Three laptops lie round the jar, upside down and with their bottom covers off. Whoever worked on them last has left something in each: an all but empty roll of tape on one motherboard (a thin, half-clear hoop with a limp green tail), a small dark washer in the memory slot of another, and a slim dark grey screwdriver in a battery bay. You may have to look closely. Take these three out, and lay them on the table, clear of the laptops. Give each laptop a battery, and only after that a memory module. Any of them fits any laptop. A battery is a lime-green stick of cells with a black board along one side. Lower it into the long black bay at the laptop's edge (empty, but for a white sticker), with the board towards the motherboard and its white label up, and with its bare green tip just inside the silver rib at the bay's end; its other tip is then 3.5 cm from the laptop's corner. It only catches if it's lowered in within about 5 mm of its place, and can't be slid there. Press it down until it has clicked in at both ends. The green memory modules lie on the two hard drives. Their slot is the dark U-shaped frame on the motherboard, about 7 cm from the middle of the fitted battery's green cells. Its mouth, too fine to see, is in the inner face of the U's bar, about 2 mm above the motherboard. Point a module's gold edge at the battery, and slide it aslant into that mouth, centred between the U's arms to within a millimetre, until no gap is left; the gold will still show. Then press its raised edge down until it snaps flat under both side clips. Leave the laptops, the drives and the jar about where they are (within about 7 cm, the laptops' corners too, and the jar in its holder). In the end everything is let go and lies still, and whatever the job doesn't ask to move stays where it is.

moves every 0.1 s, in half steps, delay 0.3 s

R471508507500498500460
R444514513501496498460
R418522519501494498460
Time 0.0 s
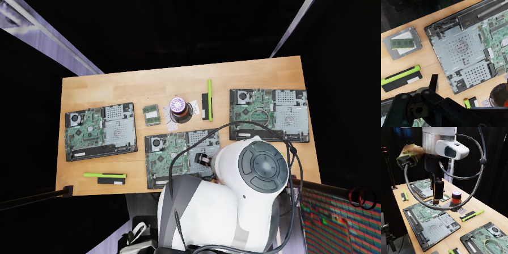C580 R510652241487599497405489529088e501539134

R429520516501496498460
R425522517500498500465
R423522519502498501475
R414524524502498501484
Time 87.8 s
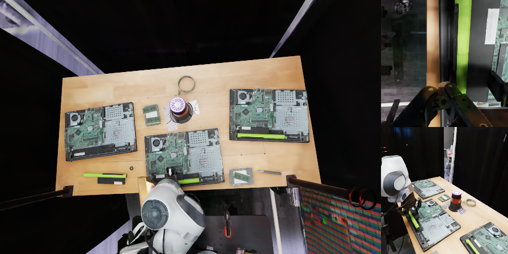C580 R468705224499599514489486598046e494545169

R499526502
R498526499
R501524496
R502524491
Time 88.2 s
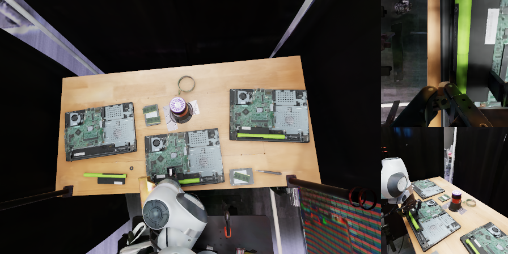C580 R468707224499599514489486598046e493546172

R505526485
R507530482
R508534478
R508534478
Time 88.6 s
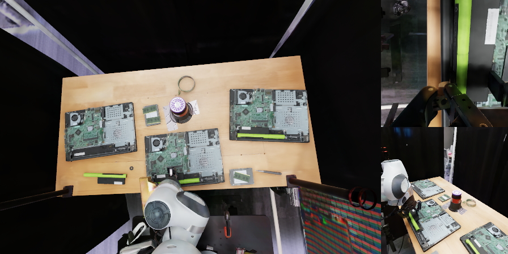C580 R468708224498599515489485598046e491547174

R508530478495500496490
R503516490495500496490
R500502500493500496490
R500504500493500496490
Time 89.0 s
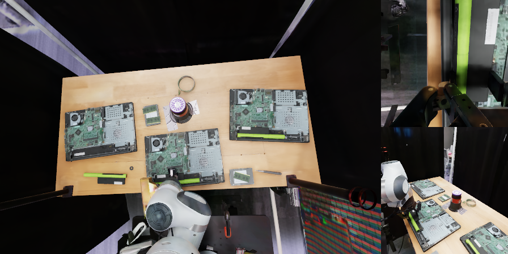C580 R468709224497599516490483598046e488548174

R500502500494500498490
hold
Re495498496
Re493500496
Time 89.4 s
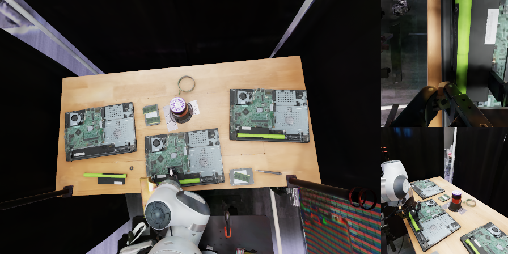C580 R468709224498599515490485598046e489548175

hold
R503502497
R503502497
R503502497
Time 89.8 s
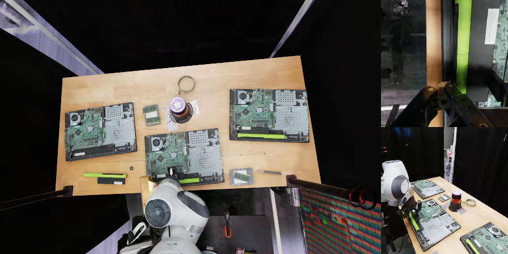C580 R468709224498599514490486598046e490548175

R503502497
R503502497
R503502497500498497514
R503502497500498497510
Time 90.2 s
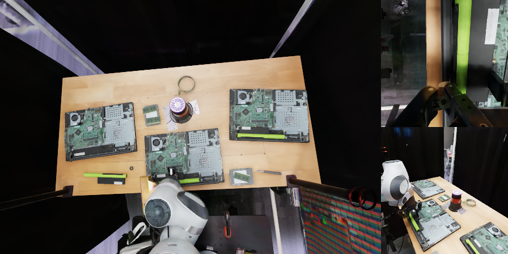C580 R468709224498599514490486599046e490548174

R503502497500498497510
R504502495
R505502497
R507502498
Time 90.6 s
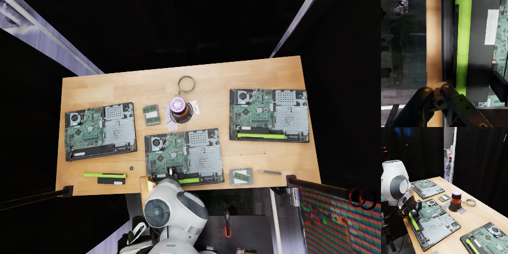C580 R468709224498599514490486598053e490548174

R505504497
R504502495
R503502497
hold
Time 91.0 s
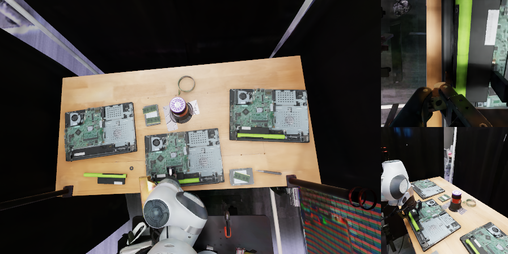C580 R468709224498599514489485598055e489548174

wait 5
R496456499
R493412499
R467392498502500501514e548448360
R449378498504500501514e542448349
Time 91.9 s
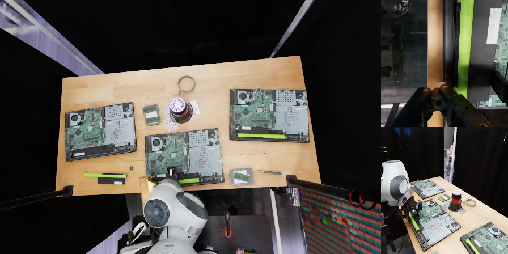C580 R468710224499599514489486598055e489548174

R430400493504502501511
R420434492
R418464498503504500500
R439484503503508500500
